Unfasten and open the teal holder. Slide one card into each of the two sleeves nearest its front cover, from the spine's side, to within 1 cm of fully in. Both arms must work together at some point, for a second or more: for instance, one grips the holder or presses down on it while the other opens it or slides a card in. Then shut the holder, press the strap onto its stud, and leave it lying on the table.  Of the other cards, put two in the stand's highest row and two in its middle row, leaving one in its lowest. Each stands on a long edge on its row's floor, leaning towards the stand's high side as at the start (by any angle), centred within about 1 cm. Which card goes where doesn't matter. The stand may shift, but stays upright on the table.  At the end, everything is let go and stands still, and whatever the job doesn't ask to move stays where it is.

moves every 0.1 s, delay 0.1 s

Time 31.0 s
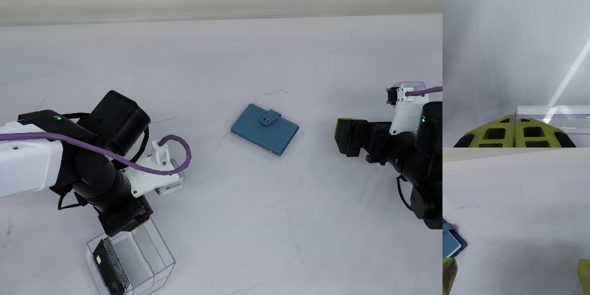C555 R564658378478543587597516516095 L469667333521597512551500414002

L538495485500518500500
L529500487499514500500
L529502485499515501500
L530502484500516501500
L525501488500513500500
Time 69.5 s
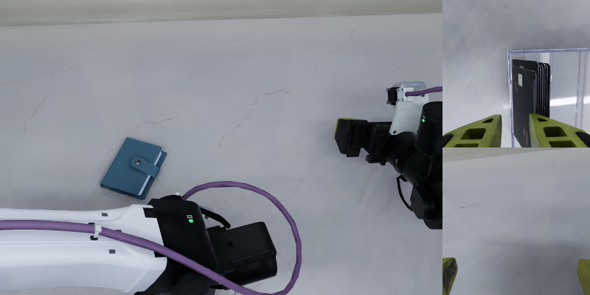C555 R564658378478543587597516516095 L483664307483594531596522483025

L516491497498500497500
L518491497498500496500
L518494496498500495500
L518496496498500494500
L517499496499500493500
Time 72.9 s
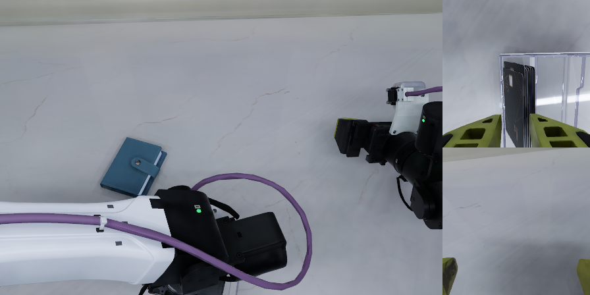C555 R564658378478543587597516516095 L487662308486595529597520483025

L507488496
L507488496
L506489496
L504492496
L503491496
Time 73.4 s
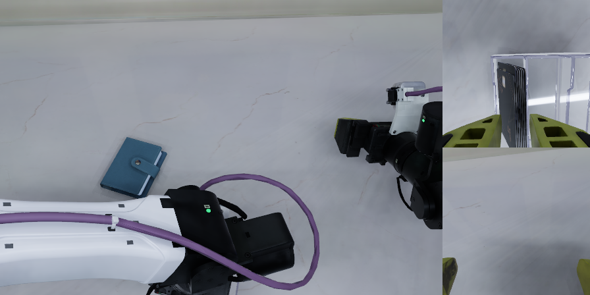C555 R564658378478543587597516516095 L489663308485595529596520483025

L504490497
L504489497
L504489497
L504488497
L504488497
L502489497
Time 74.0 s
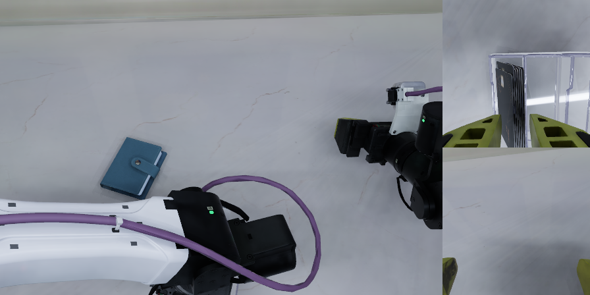C555 R564658378478543587597516516095 L489663307485595529596520483025

L500491498
L498494499
L499495500
L500496500
L500496500
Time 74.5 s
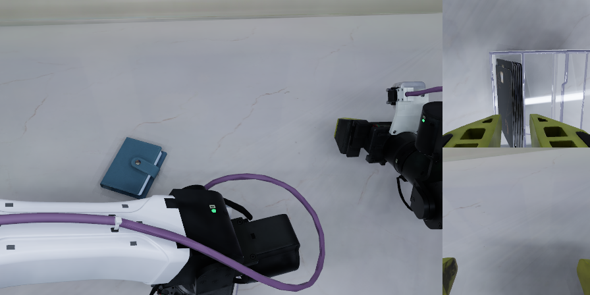C555 R564658378478543587597516516095 L489661307485595528596521484025

L501496500
L501497501
L501498501
hold
hold
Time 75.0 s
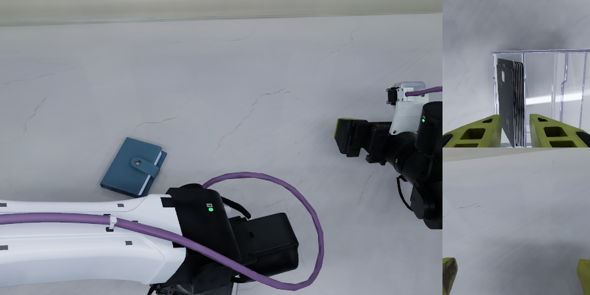C555 R564658378478543587597516516095 L489660307485595528597520484025

hold
L500504500
L500507500
L499509500
L499512500
L498514500
L498515500
L499515500
L500513500
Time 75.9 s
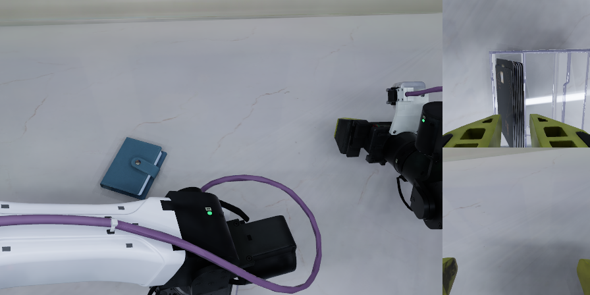C555 R564658378478543587597516516095 L489662307486595529597519484025

L500511500
L499510500
L498510500
L498510500
L498510500
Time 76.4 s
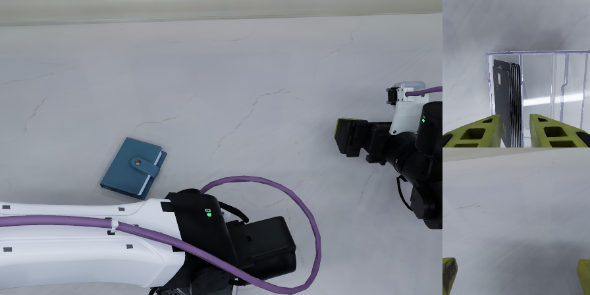C555 R564658378478543587597516516095 L489663307487595529597519484025

L498509500
L499507500
L500505500
L500504500
L499503500
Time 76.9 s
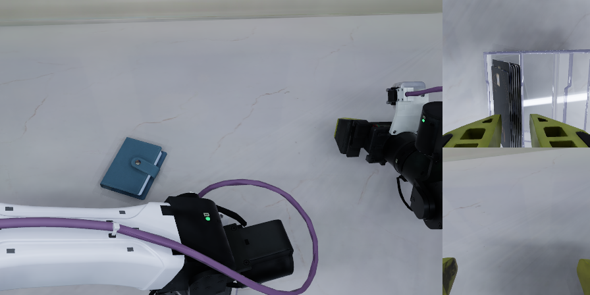C555 R564658378478543587597516516095 L489664307487595529597518484025

L499503500
L498502500
hold
hold
hold
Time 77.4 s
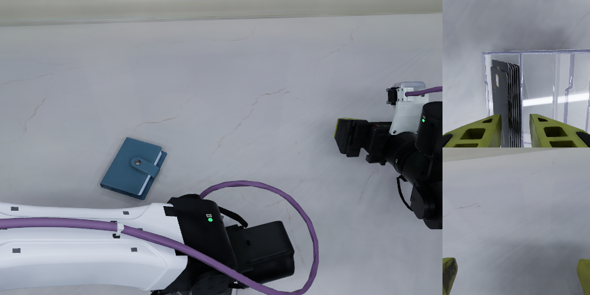C555 R564658378478543587597516516095 L489665307486595529597519484025

L496500501500500501489
L493501501500500501489
L494500501500500501493
L494499501
L495496503
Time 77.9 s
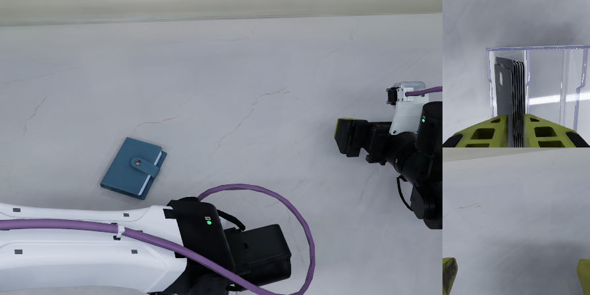C555 R564658378478543587597516516095 L488666306485595528596521484014

L493497503
L491497503
L490498503
L489498504
L490498503
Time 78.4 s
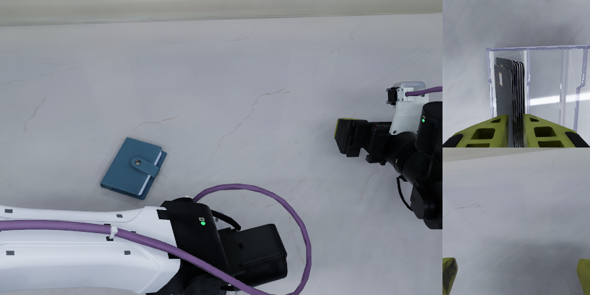C555 R564658378478543587597516516095 L487666306487595529597519483014

L491498503
L491498502
L491498502
L491498502
L492499502
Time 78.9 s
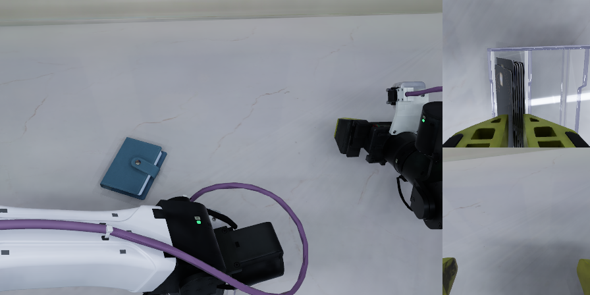C555 R564658378478543587597516516095 L486666307487595529597519483014

L495499501
L500496500
L502495500
L502495500
L503495500
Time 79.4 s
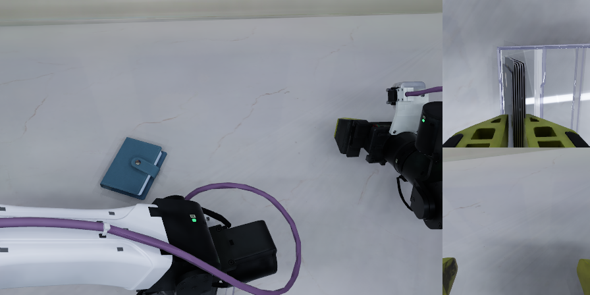C555 R564658378478543587597516516095 L484667307484595528596521484014

L504495500
L504495501
L504496501
L504497502
L504498501
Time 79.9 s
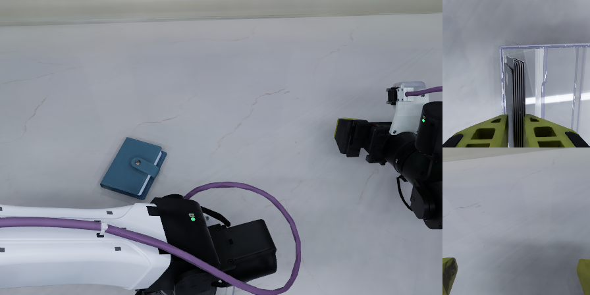C555 R564658378478543587597516516095 L484666307484595528596521484014

L502499501
hold
hold
hold
L500501500501500500495
L500500500501500500495
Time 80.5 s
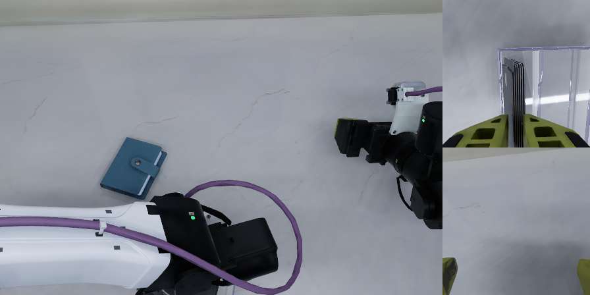C555 R564658378478543587597516516095 L485666307485595528597520484013

L500501501501500500495
L500501501501500500495
L500501501500500500495
L501501501500500500495
L501501500500500499508
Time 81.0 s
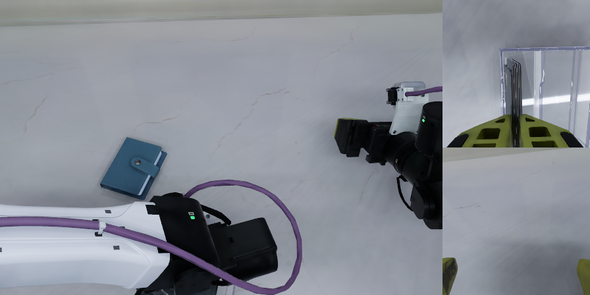C555 R564658378478543587597516516095 L484666307485595529597520484008

hold
hold
hold
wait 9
L506495500
L512489500
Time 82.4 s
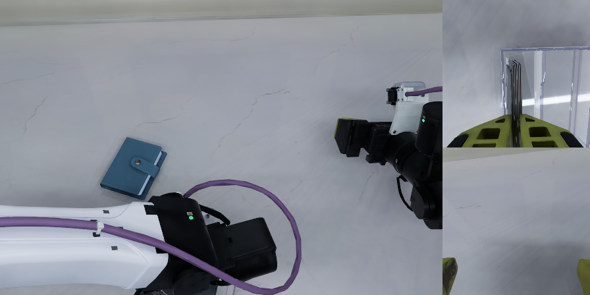C555 R564658378478543587597516516095 L484665307485595529597520484008

L516488500
L517489499
L509498495498500505500
L505503493498499506500
L501503494498499506500
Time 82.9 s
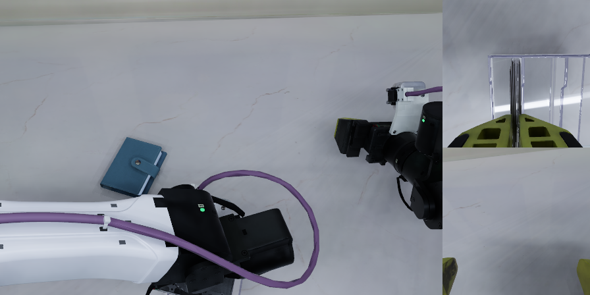C555 R564658378478543587597516516095 L491662309490595531597516483008

L500504495498499505500
L499505496498499505500
L499506496498498504500
L499507496499498504500
L499508496499499503500
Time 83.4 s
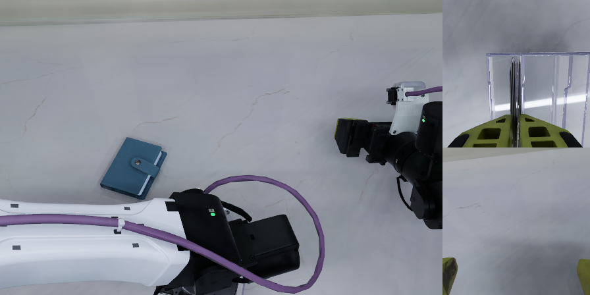C555 R564658378478543587597516516095 L492664308489595530597517483008

L499507496499499504500
L499507497499499504500
L498507497499499504500
L498506497499499504500
L498505497499499504500
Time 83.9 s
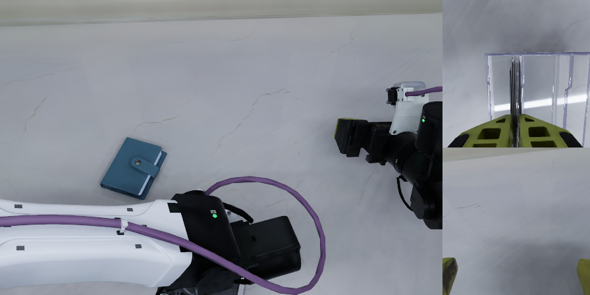C555 R564658378478543587597516516095 L492664308489595530597517483008

L498505497499499504500
L498504497499499503500
L498503497499499502500
L498503497
L498503497
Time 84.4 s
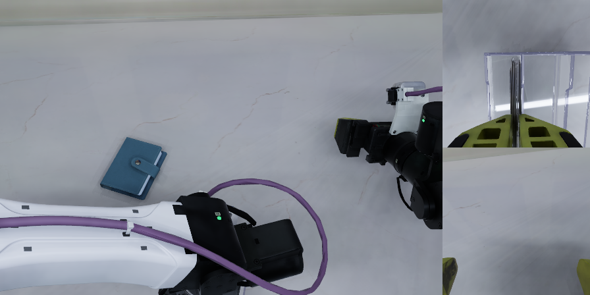C555 R564658378478543587597516516095 L492665308487594531597519483008

L498503497
L498503497
L498503497
L498503498
L498503498
L498502498
L498503498
R489490499499496499464 L498502498498500501514
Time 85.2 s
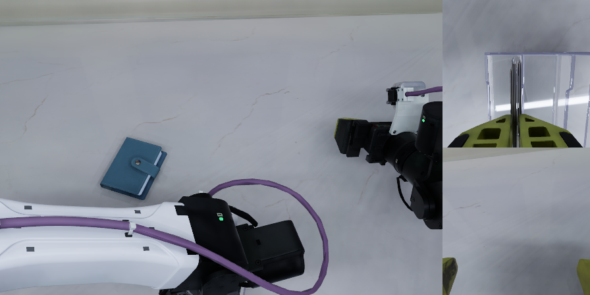C555 R564658378478543587597516516095 L492665308487594531597519484008

R478479498498493497464 L498502498498500501514
R468468497498490496481 L498501499499500501509
R473469500500491496500 L498495501
R471483497497490495500 L498488502
R466500493494489493500 L498482502
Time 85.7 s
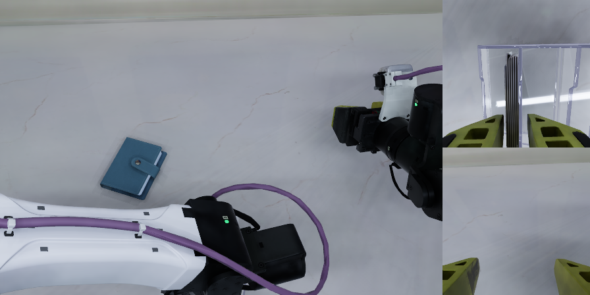C555 R556649378471543586596514525060 L492667307485595528597520484021

R455502492493486492500 L499477503
R467498495496490494500 L502477503
R469497497497491494500 L504473504502500497500
R467501497496491493500 L503471504502500497500
R457502496496488492500 L503469504502500496500
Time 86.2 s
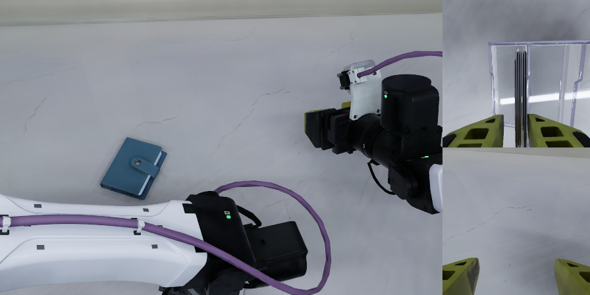C555 R542649375462549579592510538060 L491664306482595527596523483021

R464503497496490493500 L502472503503500496500
R466506496495490493500 L494474510502498493500
R465507496495490492500 L488474518501496489500
R457506496495487492500 L483474523500494486500
R465505496496489493500 L484480522500495488500
